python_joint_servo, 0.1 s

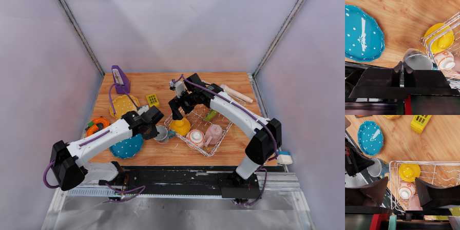R joints 38 99 91 -47 -21 -5, 295 -3 187, 20 60 -77, 79 -56 -23, 86. L joints -46 75 60 -58 -17 -63, 195 131 126, 40 0 -92, 31 -94 14, 5. Camera -113 11 855, 51 3 -86, 2 -100 -2
right.servo_j([0.667, 1.734, 1.586, -0.816, -0.363, -0.085])
right.gripper.move(0.086)
left.servo_j([-0.809, 1.305, 1.042, -1.010, -0.303, -1.106])
left.gripper.move(0.005)

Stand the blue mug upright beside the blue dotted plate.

right.servo_j([0.728, 1.822, 1.678, -0.977, -0.206, -0.226])
left.servo_j([-0.808, 1.303, 1.027, -1.073, -0.324, -1.090])
left.gripper.move(0.000)
